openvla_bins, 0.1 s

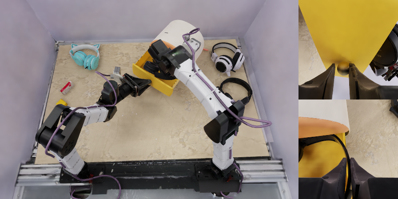R 144 -126 799, 52 -24 82, 76 57 -31, 7. L -8 -80 851, 71 -58 40, 8 -50 -86, 22. Camera 898, -1 -40 -92

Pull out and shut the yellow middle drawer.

129 128 129 128 126 128 0 128 129 128 128 128 128 0
